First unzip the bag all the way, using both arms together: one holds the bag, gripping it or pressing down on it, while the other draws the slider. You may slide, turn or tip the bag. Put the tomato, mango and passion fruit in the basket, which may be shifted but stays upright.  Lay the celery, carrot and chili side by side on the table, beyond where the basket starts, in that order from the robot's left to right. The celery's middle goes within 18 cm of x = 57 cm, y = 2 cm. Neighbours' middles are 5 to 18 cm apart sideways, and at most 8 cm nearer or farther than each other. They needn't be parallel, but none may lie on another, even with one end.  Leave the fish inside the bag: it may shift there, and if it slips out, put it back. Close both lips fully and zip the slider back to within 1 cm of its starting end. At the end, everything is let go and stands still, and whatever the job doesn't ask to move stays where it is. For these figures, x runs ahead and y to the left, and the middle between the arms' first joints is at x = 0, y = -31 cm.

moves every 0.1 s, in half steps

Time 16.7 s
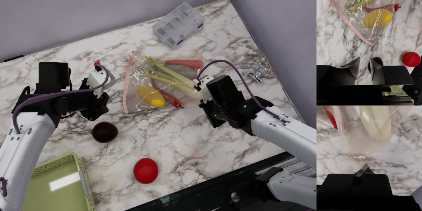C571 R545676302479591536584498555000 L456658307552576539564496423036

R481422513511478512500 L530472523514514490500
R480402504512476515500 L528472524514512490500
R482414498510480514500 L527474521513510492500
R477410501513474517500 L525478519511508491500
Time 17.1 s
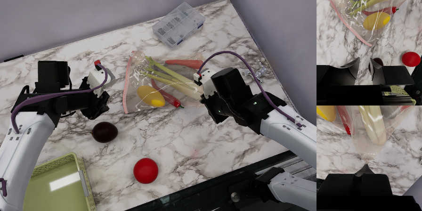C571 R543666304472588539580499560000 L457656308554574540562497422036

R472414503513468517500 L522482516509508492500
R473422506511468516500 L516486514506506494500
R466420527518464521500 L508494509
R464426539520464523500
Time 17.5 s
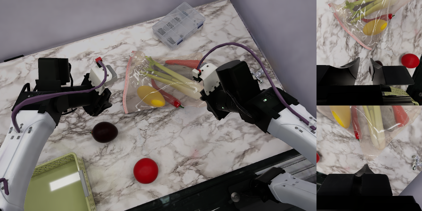C571 R540657305463584539572500569000 L460654311557571541559498420036

R466436539518466523500 L499504497
R464448545518468523500 L497504497
R465462543515470520500 L497506497
R467470544515474520500 L497506497
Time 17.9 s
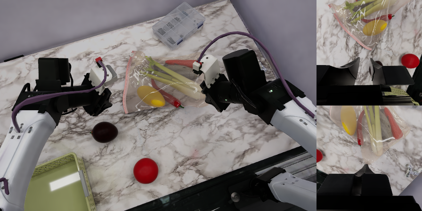C571 R538653310454580538564501577000 L460654311558571541559498419036

R467468542515476520500 L497504497
R468464540516480520500 L497504497
R470462539517482518500 L497504497
R471464537517484518500 L497504497
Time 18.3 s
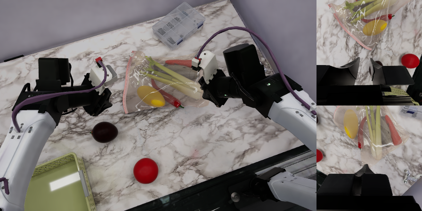C571 R536652313449578536560502580000 L460654311558571541559498419036

R473464537515484518500 L497504497
R475466538516484516500 L497504497
R476466534514486515500 L499504497
R479468527515488513500 L497504497
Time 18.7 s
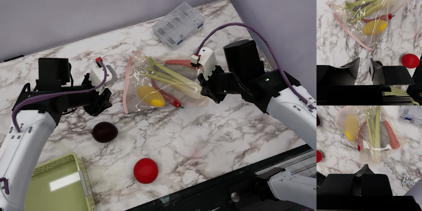C571 R535652316446576536557502582000 L460654311558571541559498419036

R480468521513490513500 L497504497
R484468518513490513500 L499504497
R484470518513492513500 L499504497
R484470518513492513500 L499504497
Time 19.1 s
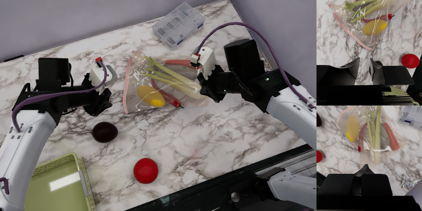C571 R534651317444574536556502583000 L460654311558571541559498419036

R486472516511494510500 L499504497
R490478511508494507500
R494486506505496504500
R500494500
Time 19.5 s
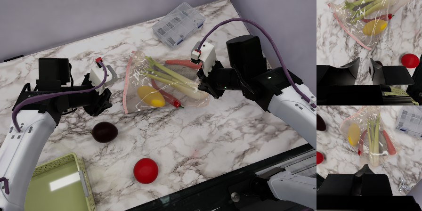C571 R532648319440570537553501585000 L460654310558571541559498419036

hold
R503502497
R503502497
R503502497
R503502497
R503502497
R503502497
R503502497
R503502497
hold
R510502508493508502500 L506524513500500500463
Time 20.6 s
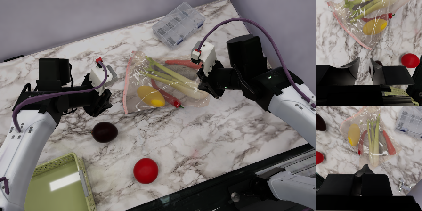C571 R532648319439570537553501585000 L460654310557571540559498420036

R518502516487516506500 L514550528500502500463
R523502525482522509500 L522574541502502501477
R513500519482518509500 L522562537
R510506520477518511500 L528552543506504500500
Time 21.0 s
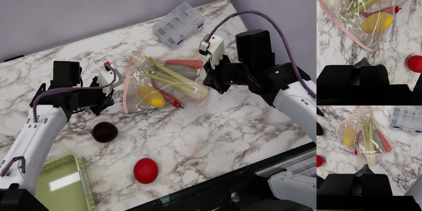C571 R536646323441570541560504580000 L461666313557574536558495419000

R510512520472520514500 L530544548511502499500
R514514521470522513500 L530544554511502497500
R520514528467528516500 L539542555511502497500
R522512530464530520500 L543534554513502498500
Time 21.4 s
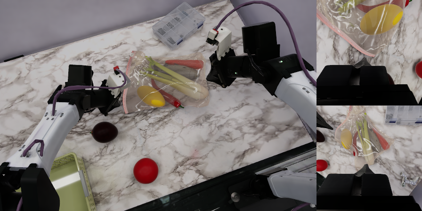C571 R540647328442570541569515571000 L465679315558575534557493418000

R526512536461534521500 L549508544515500499500
R527514539459536522500 L554488533518500497500
R526514536458538524500 L556474514516498497500
R525514533458538524500 L554474495514498496500
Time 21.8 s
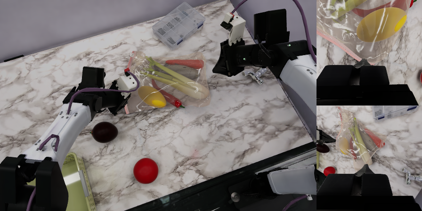C571 R546647335444571542579531554000 L472682317557574535556496417000

R525514532458538524500 L554474478511496497500
R525514533456538523500 L559470467509498497500
R525514532456538525500 L568470461506498496500
R525516532456538525500 L570470462506500496500
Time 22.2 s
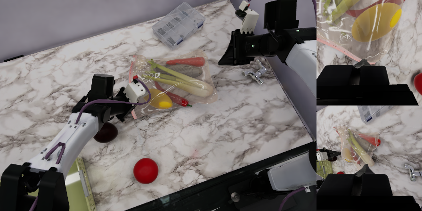C571 R552647342445572542583545532000 L479683311557574536556497417000

R526518530456538525500 L566470465506498496500
R526516530456538525500 L566470467506498496500
R525516532458538526500 L567470470506496496500
R525516532458538526500 L568470472506496496500
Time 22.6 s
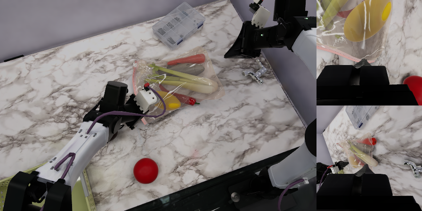C571 R559647349446573542582556509000 L487683304557574536556497417000

R526518530456538525500 L560466478508496494500
R526518530456538525500 L548460482508496494500
R524518529455538527500 L516444490508496494500
R525518527455540527500 L491428497509496492500
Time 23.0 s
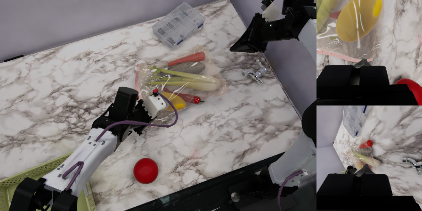C571 R565648356447574541576563485000 L492682300556575535556497417000

R523518525458538526500 L467408510511498491500
R520518523458536524500 L451392520512500489500
R514518515463528522500 L449400525512502489500
R502518507471518518500 L451400534512504489500
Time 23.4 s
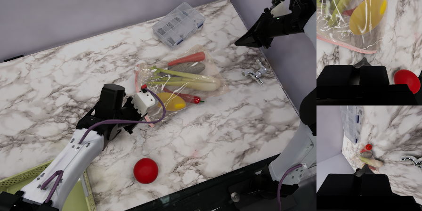C571 R569648361447575540567566465000 L484675300556574537559496419000

R495518496479510514500 L460392544515508488500
R491518491482506511500 L463384549517510487500
R490516492487502508500 L471394543517510487500
R491516495487502506500 L474408534515510488500
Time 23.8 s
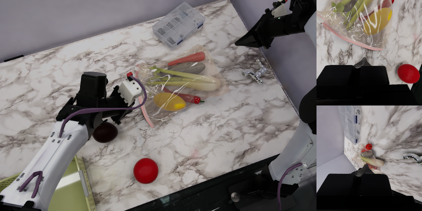C571 R569648361447575538564566460000 L477666307558571539558496419000

R491516495489502507500 L482420523512512489500
R493516496490502505500 L485424525511510491500
R495512496492500504500 L485428527511510491500
R497508497 L488440523511508491500
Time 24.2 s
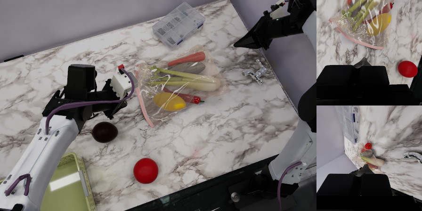C571 R569650360445576536562565457000 L473659309561569539557497418000

R496502499 L492450518509508492500
L495460515507506492500
R499496502 L496460518507506492500
R499496502 L496458520509506492500
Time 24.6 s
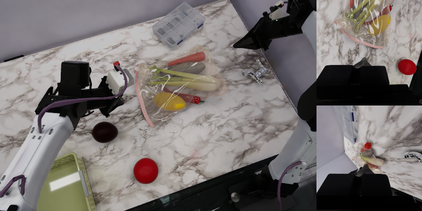C571 R569651360445576535562565456000 L471657310562569539556497417000

L493458521509506492500
L496462520508506494500
L501466517508506494500
L504470514508506494500
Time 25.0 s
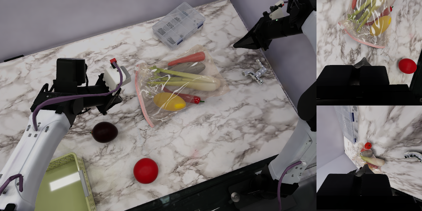C571 R569650360445576535562565456000 L470656311562568539555497417000

L504472512508504494500
L506472513508504494500
L506472515508504494500
L504472514508504494500
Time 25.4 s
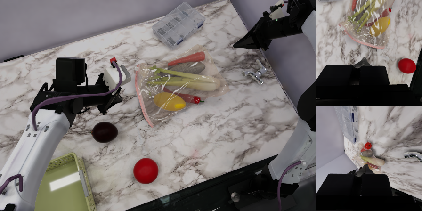C571 R569650360445576535562565456000 L470654312563567539554497416000

L503478509506502496500
L501492504
hold
hold
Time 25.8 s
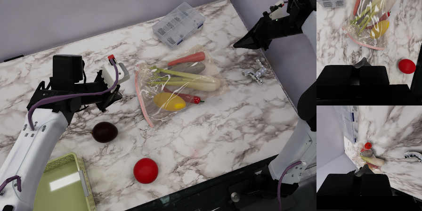C571 R569650360445576535562565456000 L471652313565565540554498416000

hold
R489522513 L495500503500500500537
R480548529 L490498505501500498537
R472572541 L485496508501500498530
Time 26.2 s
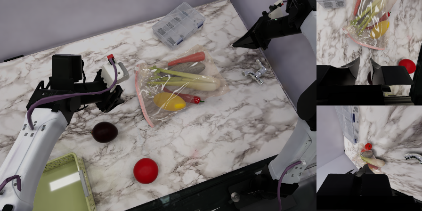C571 R568652362445575535562566457000 L470652313565565540554498416036

R475572538 L485498506
R477580537 L488496504
R480582535 L488496504501502498500
R482580534 L488496504
